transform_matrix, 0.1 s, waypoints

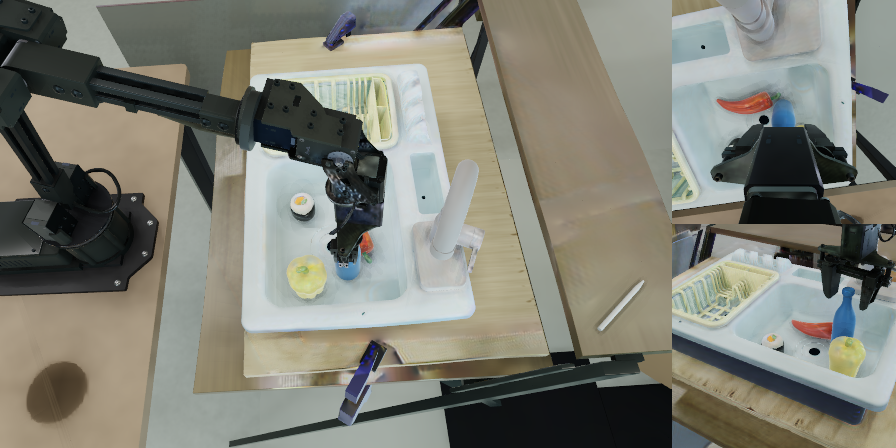R 355 -86 102, 1 -1 -100, -16 -99 1, 44. Camera 347 -316 563, -1 47 -88, 100 -5 -3
matrix: 0.987 -0.162 0.014 0.355 -0.162 -0.987 -0.013 -0.086 0.016 0.011 -1.000 0.102; gripper: 0.044

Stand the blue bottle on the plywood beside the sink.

matrix: 0.986 -0.165 -0.011 0.354 -0.165 -0.986 -0.007 -0.086 -0.010 0.009 -1.000 0.098; gripper: 0.000
